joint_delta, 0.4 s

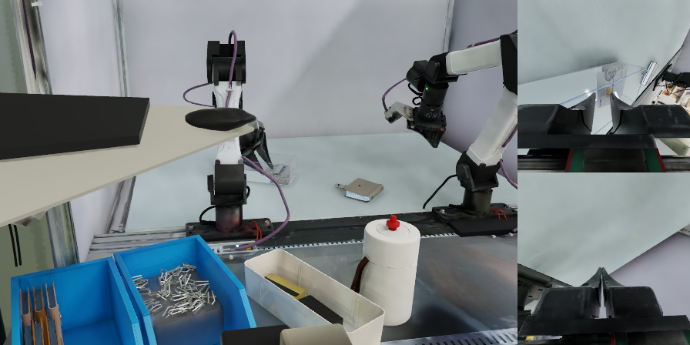R joints 14 66 49 -52 7 -58, 240 -301 124, 38 -4 -92, 87 -33 37, 0. L joints -6 119 80 -45 40 10, 349 163 37, 1 -66 -75, -30 -72 63, 27. Camera -1033 393 534, 93 -14 -35, -15 -99 0

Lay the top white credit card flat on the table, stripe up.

L493500500502500497501
